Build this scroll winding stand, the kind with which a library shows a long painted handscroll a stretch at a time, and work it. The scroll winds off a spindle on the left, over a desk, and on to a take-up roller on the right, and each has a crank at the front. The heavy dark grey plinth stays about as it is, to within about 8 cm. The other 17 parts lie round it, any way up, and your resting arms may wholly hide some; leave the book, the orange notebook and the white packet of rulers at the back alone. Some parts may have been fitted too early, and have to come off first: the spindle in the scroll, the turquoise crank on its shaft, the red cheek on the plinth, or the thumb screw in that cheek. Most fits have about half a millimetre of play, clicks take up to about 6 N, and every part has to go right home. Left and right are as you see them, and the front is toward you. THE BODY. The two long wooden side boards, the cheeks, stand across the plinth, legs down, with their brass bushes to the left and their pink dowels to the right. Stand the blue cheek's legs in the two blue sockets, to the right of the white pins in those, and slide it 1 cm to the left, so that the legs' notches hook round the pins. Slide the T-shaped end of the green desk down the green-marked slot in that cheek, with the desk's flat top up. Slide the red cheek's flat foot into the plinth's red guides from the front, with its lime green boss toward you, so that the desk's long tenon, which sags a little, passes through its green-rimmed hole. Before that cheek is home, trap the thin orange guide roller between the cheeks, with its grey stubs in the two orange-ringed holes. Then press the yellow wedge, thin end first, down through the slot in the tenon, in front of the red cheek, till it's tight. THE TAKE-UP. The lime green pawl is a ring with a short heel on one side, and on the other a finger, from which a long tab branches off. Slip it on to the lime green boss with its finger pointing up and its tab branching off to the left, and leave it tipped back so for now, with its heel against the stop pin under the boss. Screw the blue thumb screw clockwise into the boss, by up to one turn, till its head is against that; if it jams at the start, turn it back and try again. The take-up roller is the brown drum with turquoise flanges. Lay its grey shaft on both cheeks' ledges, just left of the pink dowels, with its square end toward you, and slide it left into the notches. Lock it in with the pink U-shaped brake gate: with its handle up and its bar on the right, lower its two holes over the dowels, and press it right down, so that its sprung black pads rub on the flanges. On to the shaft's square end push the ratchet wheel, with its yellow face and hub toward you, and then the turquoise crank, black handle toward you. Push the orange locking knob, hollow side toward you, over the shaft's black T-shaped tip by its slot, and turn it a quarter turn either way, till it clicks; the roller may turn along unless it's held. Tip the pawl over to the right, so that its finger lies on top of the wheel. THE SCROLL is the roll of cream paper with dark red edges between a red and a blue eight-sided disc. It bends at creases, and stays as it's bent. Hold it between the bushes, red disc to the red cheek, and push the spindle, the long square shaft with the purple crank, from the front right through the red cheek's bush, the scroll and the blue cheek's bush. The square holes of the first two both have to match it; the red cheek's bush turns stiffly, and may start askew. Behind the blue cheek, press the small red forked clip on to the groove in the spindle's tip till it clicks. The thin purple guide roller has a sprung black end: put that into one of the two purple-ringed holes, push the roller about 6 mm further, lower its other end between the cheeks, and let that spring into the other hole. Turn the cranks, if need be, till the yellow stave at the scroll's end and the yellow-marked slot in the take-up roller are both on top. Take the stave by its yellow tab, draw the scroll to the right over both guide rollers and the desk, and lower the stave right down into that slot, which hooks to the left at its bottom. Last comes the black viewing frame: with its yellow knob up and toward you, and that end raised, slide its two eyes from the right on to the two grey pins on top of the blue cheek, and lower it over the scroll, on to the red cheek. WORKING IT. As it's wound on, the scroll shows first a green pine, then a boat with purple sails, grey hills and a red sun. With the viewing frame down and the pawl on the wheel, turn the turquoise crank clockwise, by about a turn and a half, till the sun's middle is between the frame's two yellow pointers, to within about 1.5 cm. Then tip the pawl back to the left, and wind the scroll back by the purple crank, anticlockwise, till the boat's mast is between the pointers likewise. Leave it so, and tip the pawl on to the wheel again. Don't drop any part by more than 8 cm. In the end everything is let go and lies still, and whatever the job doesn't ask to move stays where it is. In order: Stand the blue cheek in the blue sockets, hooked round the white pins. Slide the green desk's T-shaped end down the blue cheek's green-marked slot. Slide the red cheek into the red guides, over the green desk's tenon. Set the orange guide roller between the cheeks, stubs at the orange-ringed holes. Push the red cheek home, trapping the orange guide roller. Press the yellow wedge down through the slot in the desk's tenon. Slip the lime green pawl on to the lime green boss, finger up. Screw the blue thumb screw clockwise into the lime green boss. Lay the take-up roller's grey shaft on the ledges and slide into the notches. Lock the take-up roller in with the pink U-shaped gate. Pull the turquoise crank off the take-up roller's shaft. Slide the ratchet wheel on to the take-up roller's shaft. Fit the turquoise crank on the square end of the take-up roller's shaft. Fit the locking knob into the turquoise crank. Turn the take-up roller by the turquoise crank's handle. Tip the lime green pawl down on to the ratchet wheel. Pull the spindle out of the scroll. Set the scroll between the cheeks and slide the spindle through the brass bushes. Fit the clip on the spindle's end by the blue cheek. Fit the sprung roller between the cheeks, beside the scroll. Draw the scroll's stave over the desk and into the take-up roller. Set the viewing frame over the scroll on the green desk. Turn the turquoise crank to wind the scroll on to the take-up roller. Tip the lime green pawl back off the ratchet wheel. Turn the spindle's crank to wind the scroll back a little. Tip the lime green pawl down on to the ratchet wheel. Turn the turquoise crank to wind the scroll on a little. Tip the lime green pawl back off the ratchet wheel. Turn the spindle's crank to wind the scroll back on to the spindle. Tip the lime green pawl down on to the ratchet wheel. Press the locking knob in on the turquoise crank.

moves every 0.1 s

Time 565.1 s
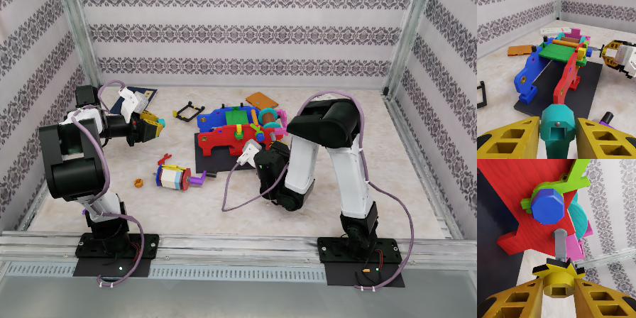C544 R526685459515510598538408503021 L444659452583529548550502413024

R498496505500498500490
R498496505
R498496505
R497496505
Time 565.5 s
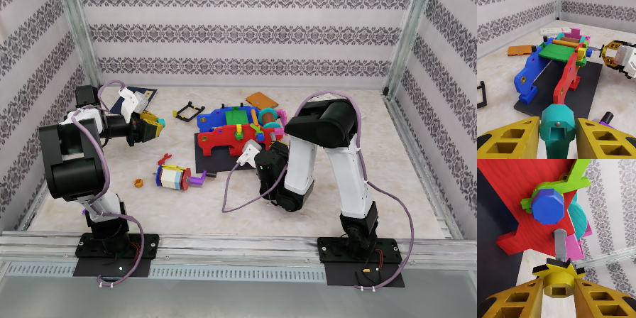C544 R526685459515509598538408503021 L444659452583529548550502413024

R497496505
R497496505
R497496505
R498496505
R498496505
R498497501
R499498499500499501490
R499499497
R500499494
R501500491
R503501489
R503501490
R503499492
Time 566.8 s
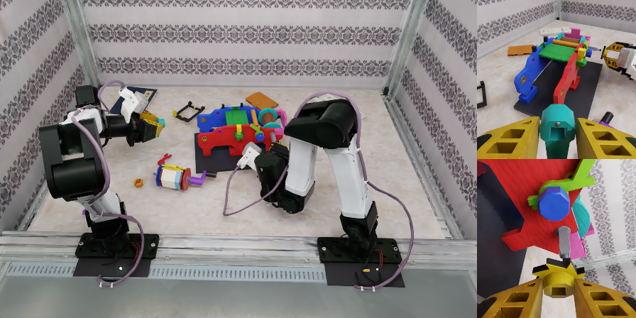C544 R526686458513510599536407504021 L444659452583529548550502413024

R503498495501501503490
R503498495501502503490
R503498495501502503490
R503498495501502502490
R504498496
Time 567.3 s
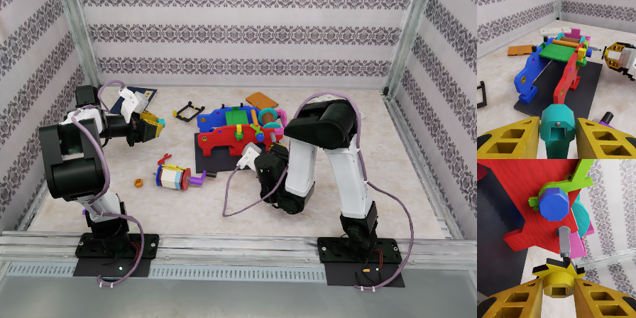C544 R526686457513510599538408504021 L444659452583529548550502413024

R504498497
R503497499
R501497499
R501497500
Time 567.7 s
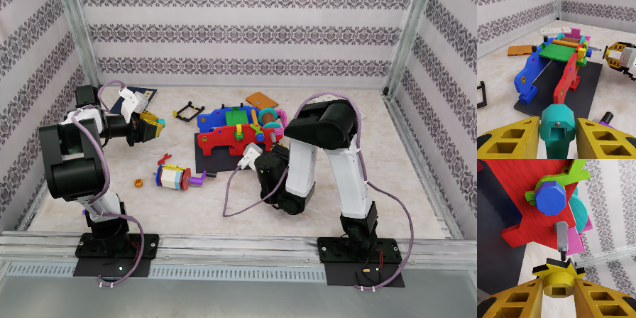C544 R527686456515509598539408503021 L444659452583529548550502413024

hold
hold
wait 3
R499499500499498498490
R498498500498496496490
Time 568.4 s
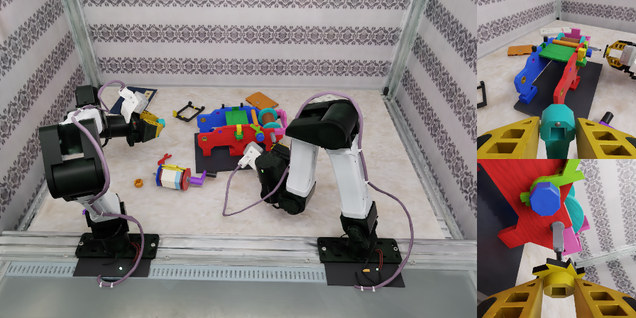C544 R527685456515509598539408502021 L444659452583529548550502413024

R497498500498496496490
R496500500498496496490
R496504501498496496490
R496505501498496496490
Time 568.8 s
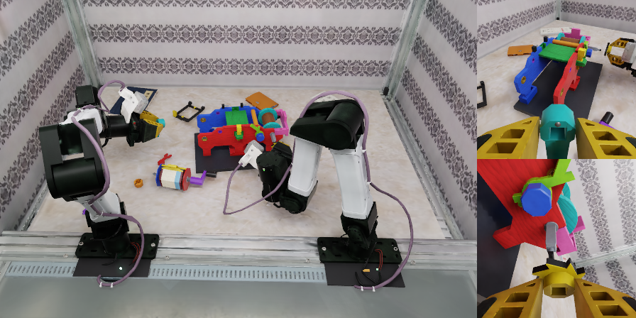C544 R527683456514509599539408502021 L444659452583529548550502413024

R496504501498497496490
R495504501498497496490
R496503501499497497490
R497503501499498498490
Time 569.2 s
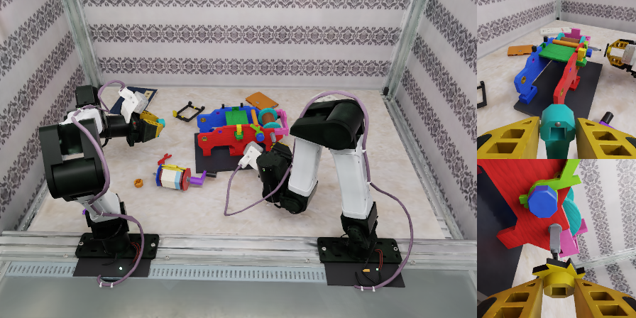C544 R526684456512509599537407504021 L444659452583529548550502413024

R498502501
R499502501
hold
hold
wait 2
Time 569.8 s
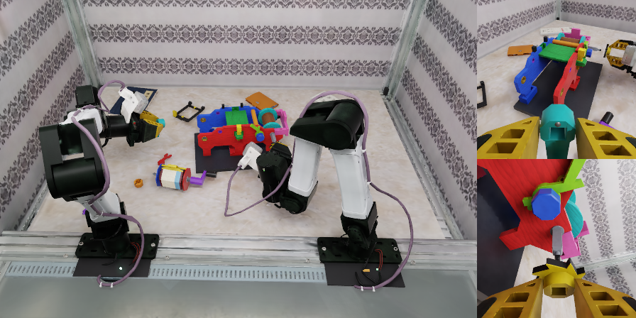C544 R526684456511510599536407505021 L444659452583529548550502413024

hold
hold
R499499503
R499499506
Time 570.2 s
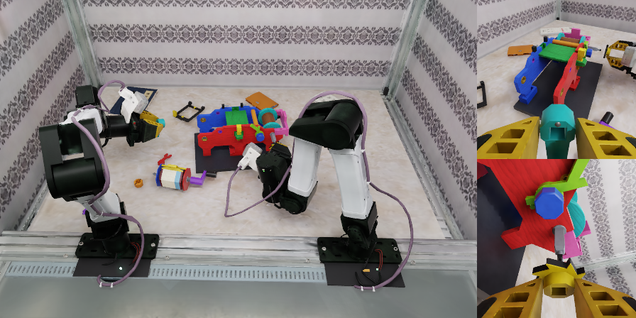C544 R526685456511510599536407505021 L444659452583529548550502413024

R498499509
R499499508
R499498505
R498498502
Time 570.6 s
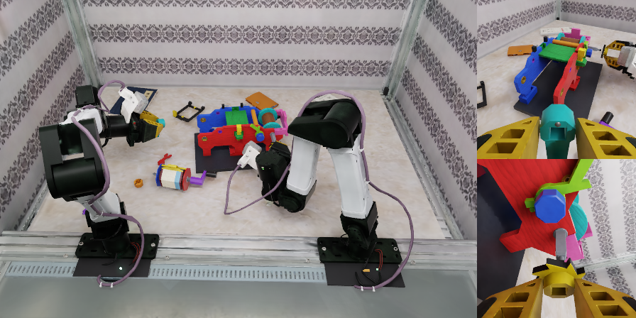C544 R526685458512510599536407505021 L444659452583529548550502413024

R498498501
R499498501
R499498501
R499498501
R499498501
R499498501
R500498501
hold
